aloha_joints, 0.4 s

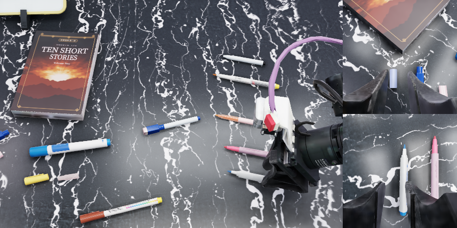R joints 10 63 29 -35 -46 -58, 180 -171 55, 13 75 -65, 98 -20 -3, 25. L joints 31 95 50 -36 64 78, 309 333 62, 53 -73 -43, -81 -59 1, 26. Camera -117 -2 701, 54 -2 -84, -2 -100 1
[0.533, 1.665, 0.869, -0.623, 1.114, 1.366, 0.29, 0.169, 1.097, 0.504, -0.605, -0.810, -1.011, 0.29]

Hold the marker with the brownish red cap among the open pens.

[0.482, 1.551, 0.802, -0.833, 1.127, 1.539, 0.40, 0.523, 1.140, 0.557, -0.413, -0.693, -0.731, 0.30]
